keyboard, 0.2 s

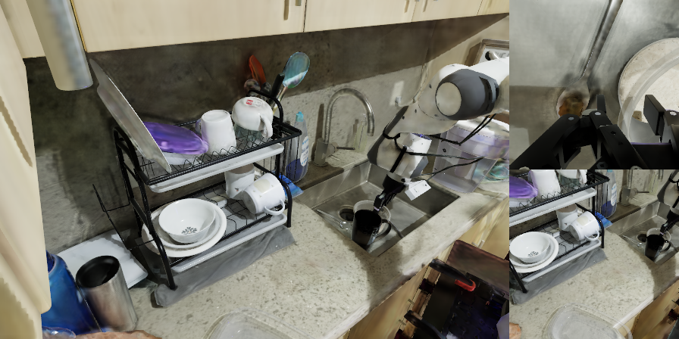R 508 762 921, -18 98 2, -76 -12 -64, 42. Camera 816, 0 53 85, 100 -1 0

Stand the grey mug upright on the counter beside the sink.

> d3 r27 s3
